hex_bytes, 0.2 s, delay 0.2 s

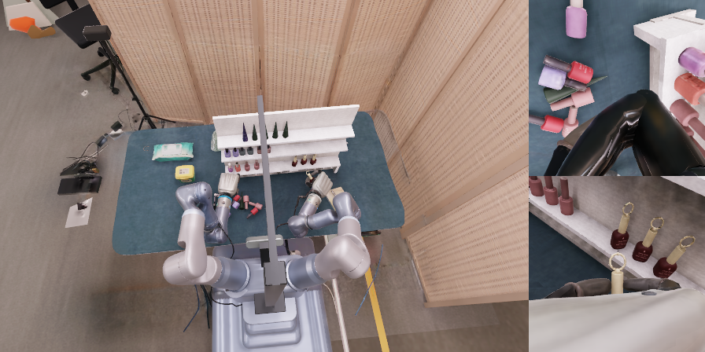R 208 1165 599, -52 44 73, 73 -20 65, 12, tips -9 96 109, -30 111 138, -36 77 107, -45 70 82, -59 66 70. L -131 1181 559, 34 90 29, 6 -32 94, 22, tips -1 92 113, 17 114 144, 21 79 91, 37 76 80, 50 77 62. Camera 1289, 0 89 46, 100 0 0

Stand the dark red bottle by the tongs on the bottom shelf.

82198B7E469AA4E90BFFF800800800800800800800800800800800800800800800800800800800800800B71800800800800800800800800800800800800800800800
